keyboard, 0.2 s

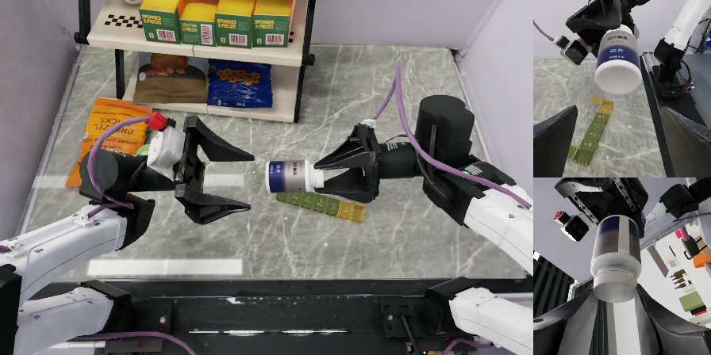R 93 467 241, -98 18 4, 13 84 -53, 38. L -29 488 242, 98 -17 -3, -3 -1 -100, 85. Camera 755, 1 89 45, 100 -2 0

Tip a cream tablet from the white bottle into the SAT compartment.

R> a9 f2 x38 L> d9 r1 s2
